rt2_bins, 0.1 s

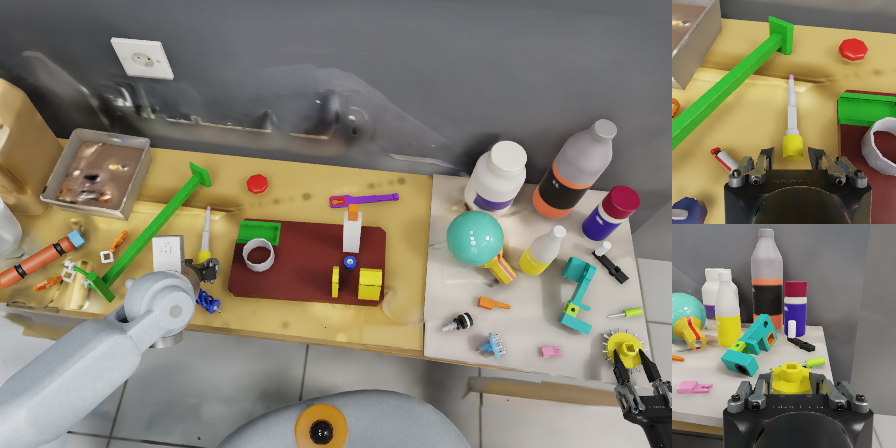R 188 -569 40, 96 -18 -22, -19 -98 -1, 43. L 555 162 20, 58 -9 -81, -18 -98 -1, 42. Camera 84 -4 991, 45 -10 -89, -23 -97 0

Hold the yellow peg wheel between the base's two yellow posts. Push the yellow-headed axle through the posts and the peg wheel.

0 130 128 128 128 128 128 150 129 128 127 128 128 128 151
